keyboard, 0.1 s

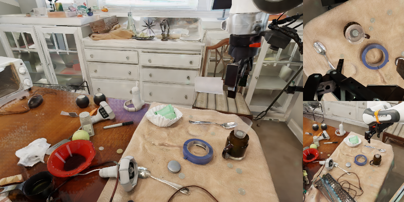R 257 251 468, 9 99 -5, -66 2 -75, 84. Camera 511, 0 52 86, 100 0 0

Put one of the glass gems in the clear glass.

esc
